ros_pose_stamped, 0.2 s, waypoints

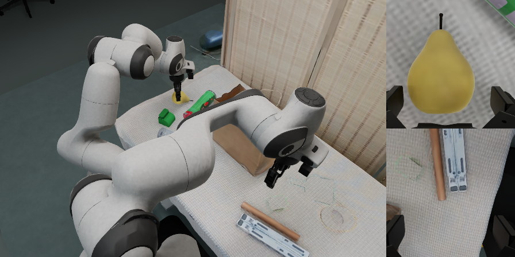R 408 -180 376, 0 0 -100, -98 -20 0, 85. L 544 563 68, -1 -2 -100, -52 -85 2, 85. Camera -82 -411 1170, 38 51 -77, 80 -60 0
right_pose: {position: {x: 0.4081, y: -0.1797, z: 0.3762}, orientation: {x: 0.774, y: -0.633, z: 0.000, w: 0.001}}
right_gripper: {position: 0.0849}
left_pose: {position: {x: 0.5435, y: 0.5627, z: 0.0681}, orientation: {x: 0.962, y: -0.272, z: -0.004, w: 0.011}}
left_gripper: {position: 0.0849}

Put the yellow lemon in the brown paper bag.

right_gripper: {position: 0.0850}
left_pose: {position: {x: 0.5496, y: 0.5648, z: 0.0474}, orientation: {x: 0.965, y: -0.264, z: -0.002, w: 0.002}}
left_gripper: {position: 0.0850}
